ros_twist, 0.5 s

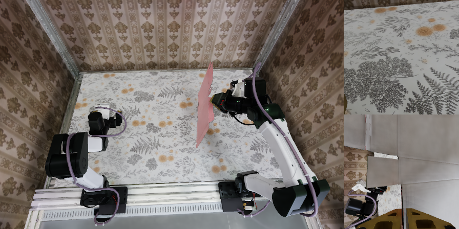R 300 -169 293, 55 64 -54, -10 -59 -80, 1. L 393 321 84, 91 2 -41, -1 -100 -6, 93. Camera -146 25 935, 52 -3 -86, -5 -100 1

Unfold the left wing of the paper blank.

right_twist: {linear: {x: 0.000, y: -0.003, z: -0.015}, angular: {x: 0.00, y: 0.00, z: 0.00}}
right_gripper: {position: 0.000}
left_twist: {linear: {x: 0.000, y: 0.000, z: 0.000}, angular: {x: 0.00, y: 0.00, z: 0.00}}
left_gripper: {position: 0.093}
